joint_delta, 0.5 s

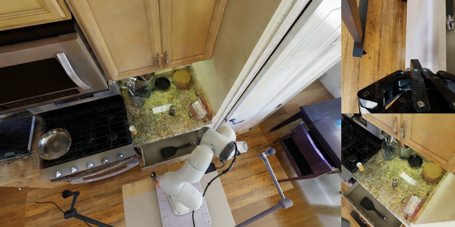R joints -48 51 -19 -115 51 129 -24, 226 -393 -74, 20 45 -87, 97 5 25, 0. Camera 4 59 1400, 42 -11 -90, -25 -97 0

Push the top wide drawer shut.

R437533585560577466424500
